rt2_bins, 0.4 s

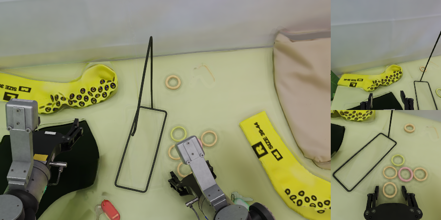R 383 -44 15, 59 25 -77, 37 -93 -1, 57. L 464 218 164, 80 -12 -59, -16 -99 -1, 70. Camera 172 21 983, 35 -3 -94, -8 -100 0

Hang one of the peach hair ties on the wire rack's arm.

0 128 128 127 127 127 128 167 128 128 128 128 128 128 0
